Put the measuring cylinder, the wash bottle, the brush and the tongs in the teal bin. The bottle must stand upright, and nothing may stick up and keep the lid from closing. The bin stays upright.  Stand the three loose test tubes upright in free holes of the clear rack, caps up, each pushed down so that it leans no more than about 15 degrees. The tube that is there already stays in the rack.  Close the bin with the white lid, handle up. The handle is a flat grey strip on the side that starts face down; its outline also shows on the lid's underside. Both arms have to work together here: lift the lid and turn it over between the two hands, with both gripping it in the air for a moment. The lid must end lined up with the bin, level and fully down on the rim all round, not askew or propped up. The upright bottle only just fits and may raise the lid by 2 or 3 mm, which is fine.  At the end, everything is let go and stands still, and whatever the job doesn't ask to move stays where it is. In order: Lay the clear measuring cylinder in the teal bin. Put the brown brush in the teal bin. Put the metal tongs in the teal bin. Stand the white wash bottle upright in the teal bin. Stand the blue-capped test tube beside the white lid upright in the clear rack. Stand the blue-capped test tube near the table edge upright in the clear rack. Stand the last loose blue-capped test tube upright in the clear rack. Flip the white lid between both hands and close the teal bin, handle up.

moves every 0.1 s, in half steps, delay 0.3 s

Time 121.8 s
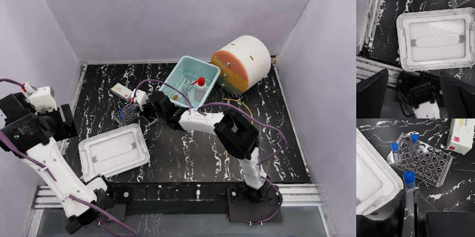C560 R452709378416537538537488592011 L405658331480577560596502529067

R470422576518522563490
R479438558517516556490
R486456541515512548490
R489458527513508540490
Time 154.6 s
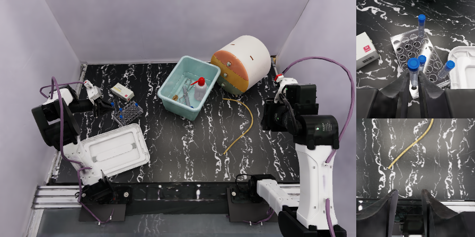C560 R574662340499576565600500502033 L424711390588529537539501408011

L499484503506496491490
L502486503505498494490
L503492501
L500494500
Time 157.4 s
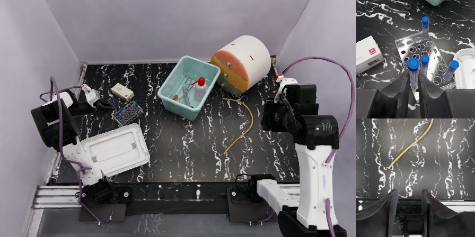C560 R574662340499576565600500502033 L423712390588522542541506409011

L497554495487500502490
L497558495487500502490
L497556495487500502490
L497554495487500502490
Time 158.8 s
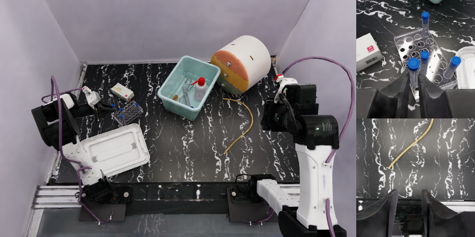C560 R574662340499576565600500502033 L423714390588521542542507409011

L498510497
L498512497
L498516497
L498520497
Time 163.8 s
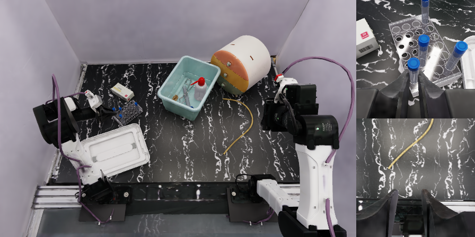C560 R574662340499576565600500502033 L423722391588523543543505410011

L503504498
L502504496
L501504497
L501504497
L501504497
hold
hold
L500500500
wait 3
L500492500500500500540
L500484500500500500540
L500484500500500500540
L497480502503498498511
L495464503504498495507
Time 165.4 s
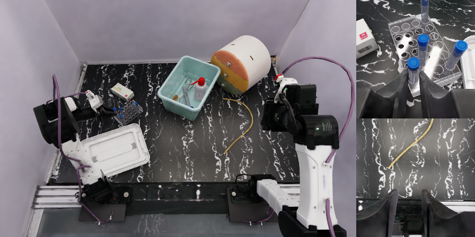C560 R574662340499576565600500502033 L423723390588524542542505409031

L496450505504498495500
L496426505504498495500
L494406509508498497500
L491382508510498500500
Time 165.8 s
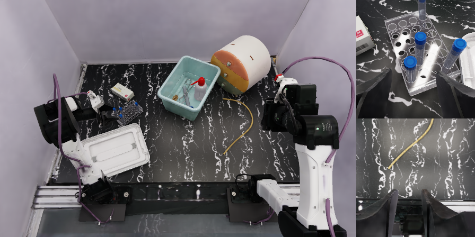C560 R574662340499576565600500502033 L424724390588525541541503409057

L489364505511498505500
L487368485506498515500
L485380467498498526500
L484406448491500533500
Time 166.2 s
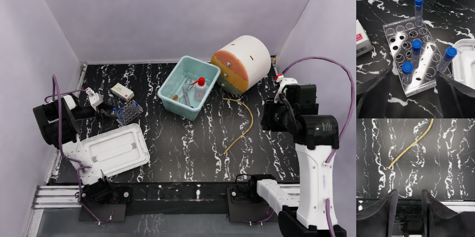C560 R574662340499576565600500502033 L424718389588526540541500409057

L478426440485500539500
L478458435482500541500
L478484433482498544500
L480510431482498544500
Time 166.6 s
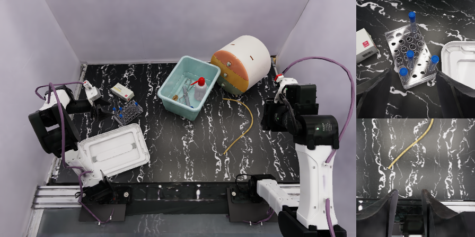C560 R574662340499576565600500502033 L422706384584538538539504408057

L486530432482498541500
L486528451486498533500
L483528471492496527500
L481520486500496522500
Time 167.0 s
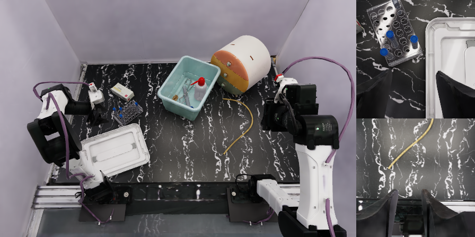C560 R574662340499576565600500502033 L420707374575559531537502407057

L484516491502496518500
L488508496507496514500
L489500502508496512500
L492496506508496509500
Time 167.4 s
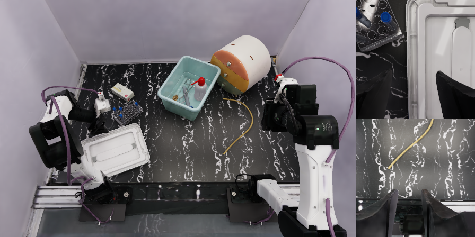C560 R574662340499576565600500502033 L420715367566571523535497407057

L493492507510496508500
L495492506509496506500
L495492503509496506500
L495490506509496506500
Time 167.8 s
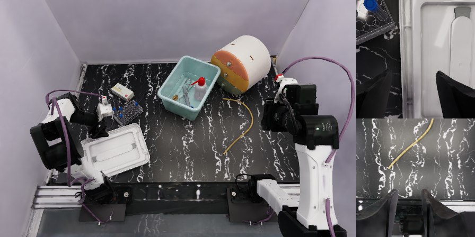C560 R574662340499576565600500502033 L419719364562575521535497406057

L495484511511496505500
L496480512511496502500
L497476514512496499500
L497474514512496499500
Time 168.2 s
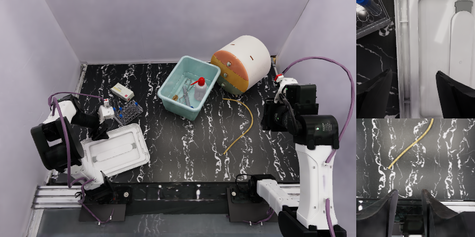C560 R574662340499576565600500502033 L418722363560578520535497406057

L499474513512496499500
L499474513512496499500
L498476511509496499500
L500484510506496498500
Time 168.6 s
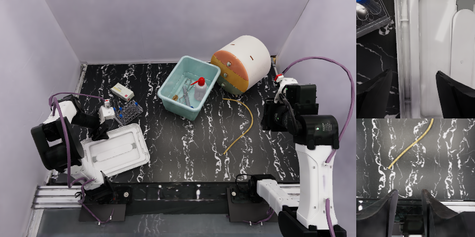C560 R574662340499576565600500502033 L418722363559578520535497406057

L502492506
L503494508
L502494506
L502494506
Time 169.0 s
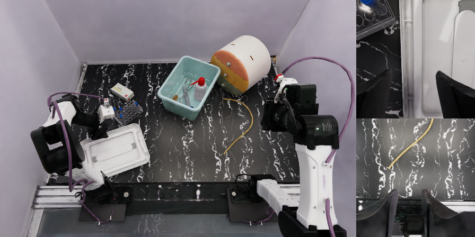C560 R574662340499576565600500502033 L418720364558578523536501407057

L502496506
L501496504
L499496506
L498498504
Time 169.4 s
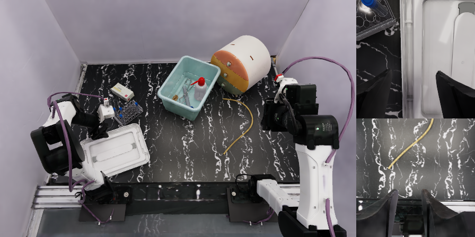C560 R574662340499576565600500502033 L418719364559578524536501407057

L498498504
hold
hold
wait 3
L499514498
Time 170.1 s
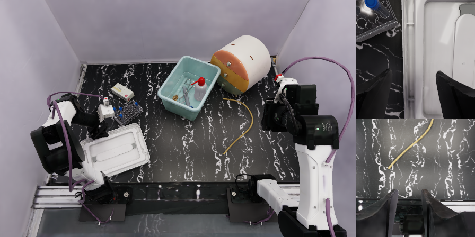C560 R574662340499576565600500502033 L418719364559577524536502407057

L497528499
L499546498
L500562493
L503570486493500497500
L503558486493500497500
L502548489
L502542489
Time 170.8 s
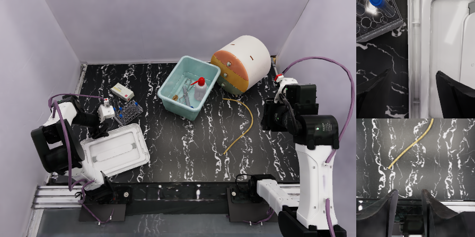C560 R574662340499576565600500502033 L418722366558577526536504407057

L503544486493500497500
L503546483492500496500
L505544482492500496500
L505544479493500497500
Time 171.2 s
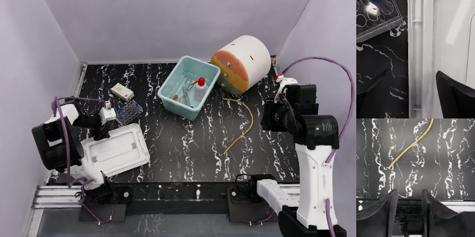C560 R574662340499576565600500502033 L418726367558577527536505407057

L505542479493500497500
L504536481493500497500
L504530481492500496500
L504526481492500496500
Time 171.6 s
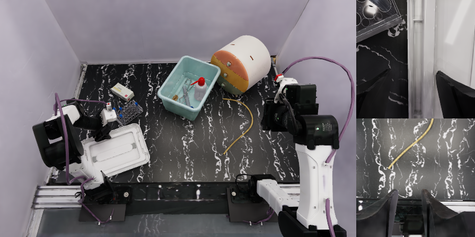C560 R574662340499576565600500502033 L418730367558577527536505407057

L505524479492500496500
L505522479492500496500
L505522479492500496500
L505520479493500497500
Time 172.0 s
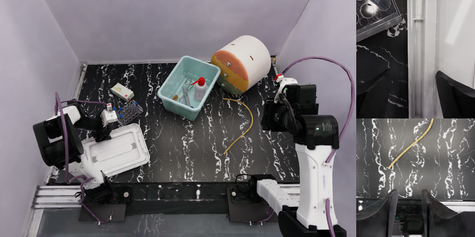C560 R574662340499576565600500502033 L417731367558577527536505407057

L503512486
L501504494
hold
hold
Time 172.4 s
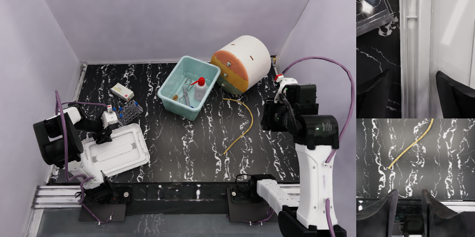C560 R574662340499576565600500502033 L418734365559577525537501407057

L498498501501502502460
L498500501501502502460
L498500501500500500460
L499500498498500501463
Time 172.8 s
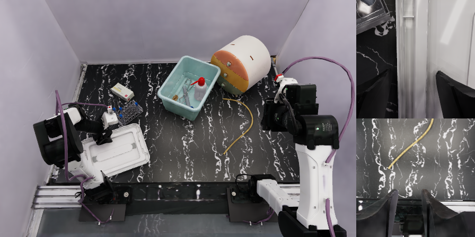C560 R574662340499576565600500502033 L418734364559577524537501407052

L499500498498500501463
L499500498498500501463
hold
hold
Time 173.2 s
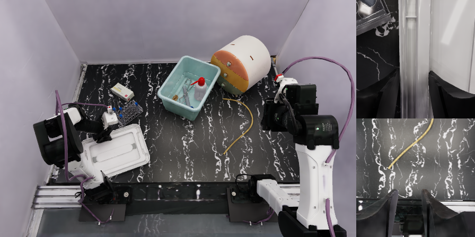C560 R574662340499576565600500502033 L418734364559577525537502407037

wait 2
L507488500
L516476499
L529456497501502502490
L542436494
L540426492504508502490
L534428489506514501490
L520438491507520503490
L514444495511526502490
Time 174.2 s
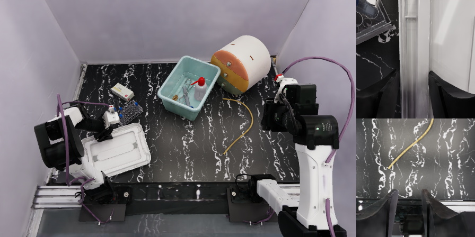C560 R574662340499576565600500502033 L421730365559577525534505406037

L517442496517532503490
L517438496519536504490
L524430493526538502490
L530424491530538501490
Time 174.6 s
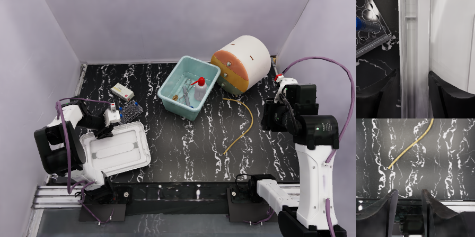C560 R574662340499576565600500502033 L423723364560577523526509404037

L546412486535536498490
L559402484537532494490
L557414488530524491490
L564414488530518487490
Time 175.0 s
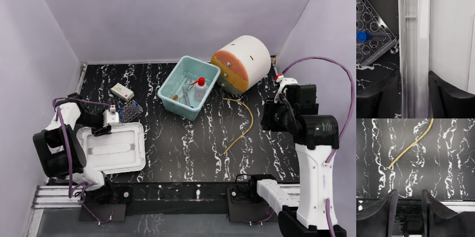C560 R574662340499576565600500502033 L424717364560577522510520402037

L569416487529514483490
L575412486531512481490
L581410484531510479490
L584414482528508476490
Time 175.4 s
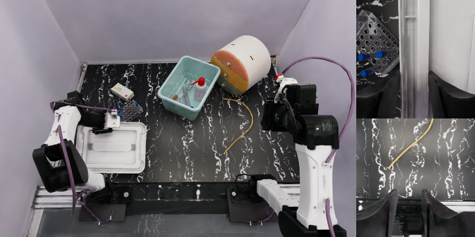C560 R574662340499576565600500502033 L430706362563573526498535406037

L587422482525504473490
L565446489516502477490
L565444497518502476490
L568438504521504474490
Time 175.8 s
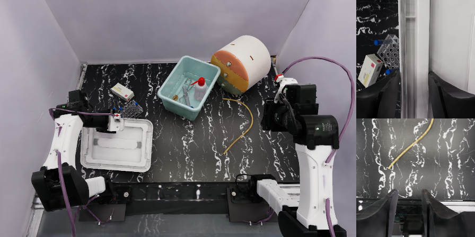C560 R574662340499576565600500502033 L440694360568566533494550414037

L578432508525504473490
R495500506499498506500 L587420514531510471490
R487500513497496514500 L586414524533512470490
R485500517497496517500 L576420530530512473490
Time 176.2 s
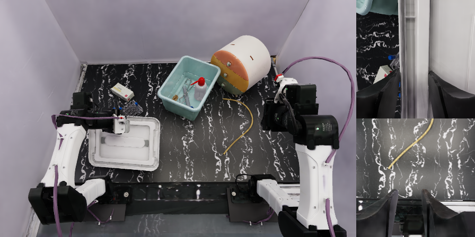C560 R574662340499576565600500502033 L448688358572559537495558419037

R477498530494492526500 L576422533530516473490
R467492537494486533500 L577418535533520473490
R469488536495486532500 L569424530529520475490
R463486537498484536500 L571416527532524476490
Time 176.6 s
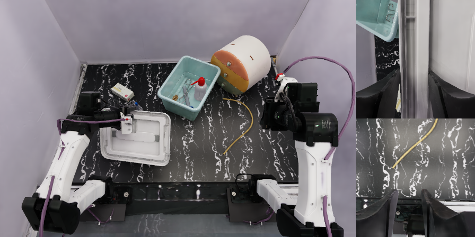C560 R573663341495577563600506501033 L459679360579547540496568427037

R456486535497482538500 L573402523535526476490
R460484530499482534500 L567400517535524476490
R459480533501482538500 L571384515539526476490
R459478533501482540500 L571374512542526474490
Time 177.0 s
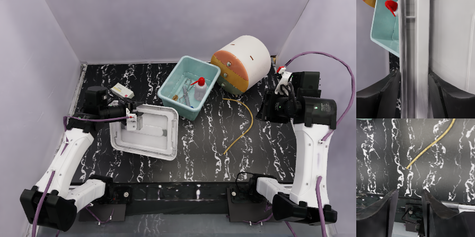C560 R570664347481580557598522502033 L467675363585539536495575434037

R461478531500484536500 L566378508539524476490
R459480535500482539500 L568374504541526475490
R456480535501482540500 L566372501541528475490
R461478531501484538500 L562378499539526476490
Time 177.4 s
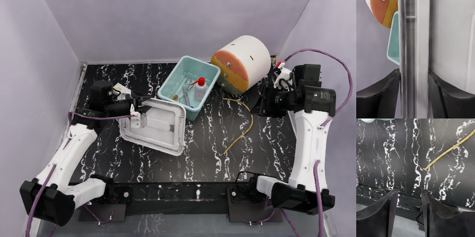C560 R566663352465577553592539505033 L476667365590530531493582443037

R460476534500486539500 L565374497541528475490
R459474535498486543500 L566372494541528475490
R461474531498488540500 L560378493539526476490
R461474531498488543500 L560374493539526476490
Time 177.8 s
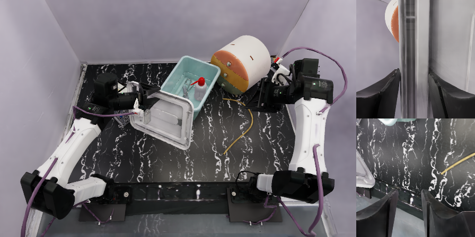C560 R562663357449572548584554509033 L484657367595520524493588453037

R459474533497488546500 L562372492541528475490
R461472529498488543500 L557380491539526476490
R459472533496488544500 L557376488542528476490
R458472534495488547500 L558376485542528476490
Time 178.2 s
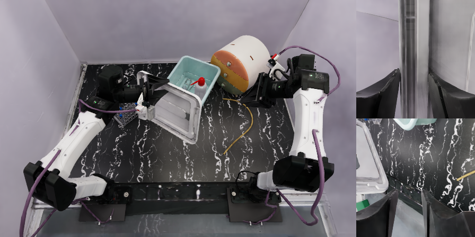C560 R558663362436564543574567511033 L492648368598512515494593464037

R461472529496488544500 L552380484540526477490
R459472528495486547500 L554378483544526475490
R453474527492484549500 L553380481544528475490
R454476521493486543500 L547386480542524476490
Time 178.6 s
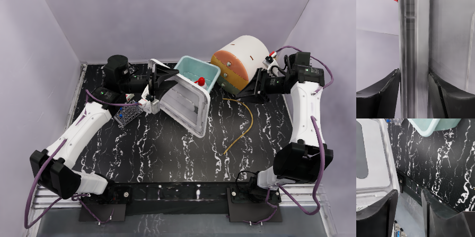C560 R554662368424553539561579510033 L500638369600504504497597475037

R450480522491484547500 L549382479544526475490
R447480522489484548500 L550382478544526475490
R452480518491484544500 L545388477542524476490
R442480522489482548500 L529410478534516479490
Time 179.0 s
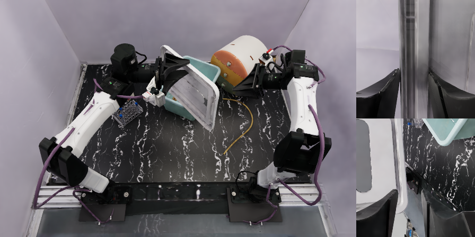C560 R551660373415540535546588510033 L508628370600498492501599486037

R434478523490480553500 L510436476524508486490
R445476515491482544500 L500446476521504488490
R446466498500484532500 L498448479518502488490
R450452483509488520500 L499452481517502489490
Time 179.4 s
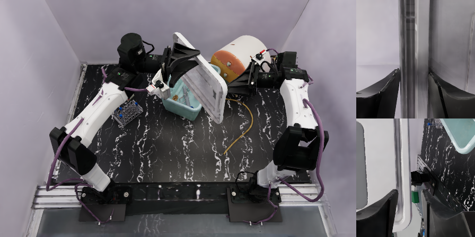C560 R545661378408525530528596507033 L515620370598493481506600496037

R449454472509490513500 L500454483517500489490
R451460468508490509500 L499456484515500490490
R460468474507492507500 L499464488513500491490
R468480481503496505500 L497478492508498494490
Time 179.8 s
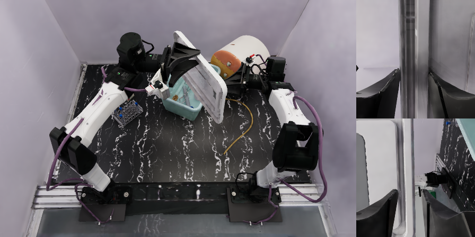C560 R538663380404513526513599501033 L515618369598493479507600498037

R472488483 L496490498
R472488483 L497496499
R472488483504498502500
R473488482
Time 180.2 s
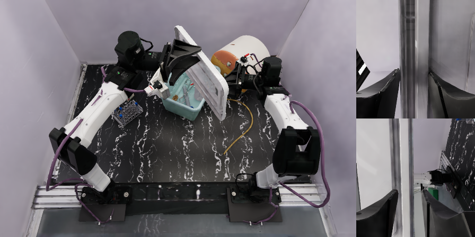C560 R533660378403509523510599504033 L515614367597490478511599504037

R480490485
R485490488
R489490488
R489490488
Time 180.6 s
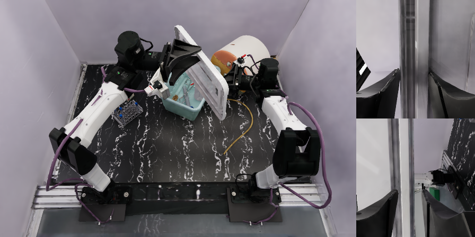C560 R530660376403508522509600504033 L515613367597490478511599505037

R489492488
R489492488
R490492490 L501506502
R496494493 L501508502
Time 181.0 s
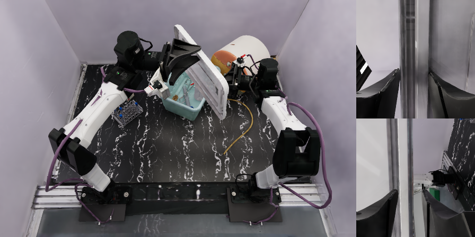C560 R530660376403508522509600505033 L515613367597490479511599505037

L501506502
L501506502
L501506502
L501506502
